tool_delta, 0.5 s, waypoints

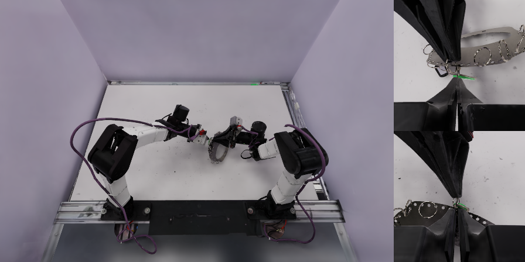R 93 754 413, -98 7 19, 19 6 98, 2. L 49 755 415, 90 43 -10, -31 44 -84, 2. Camera 854, 0 86 52, 100 0 0

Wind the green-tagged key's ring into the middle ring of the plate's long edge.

R500498500501500500498 L501487501503499500498
